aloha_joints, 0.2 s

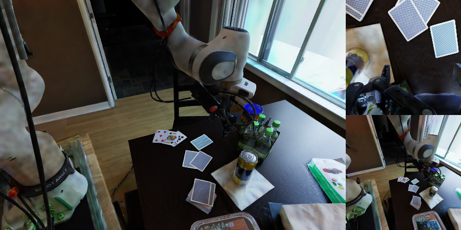R joints -25 20 16 -126 -11 144 12, 544 -88 160, -3 -1 -100, 22 97 -1, 88. Camera 155 -425 624, 39 67 -63, 85 -53 -3
[-0.434, 0.350, 0.272, -2.191, -0.185, 2.508, 0.214, 1.00]

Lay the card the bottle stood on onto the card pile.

[-0.343, 0.491, 0.265, -2.194, -0.291, 2.663, 0.208, 1.00]
